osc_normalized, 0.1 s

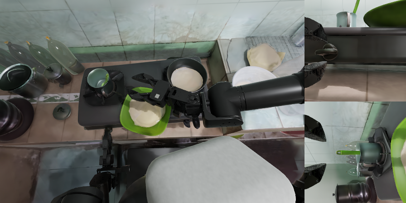R 409 148 407, 45 84 -29, -88 47 0, 49. L 251 318 93, 100 4 0, 0 1 -100, 42. Camera 158 67 911, 33 -1 -95, -2 -100 0

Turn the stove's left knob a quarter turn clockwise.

[0.000, 0.000, 0.000, 0.000, 0.000, 0.000, -0.08, -0.057, -0.004, -0.003, 0.000, 0.000, 0.000, 0.09]
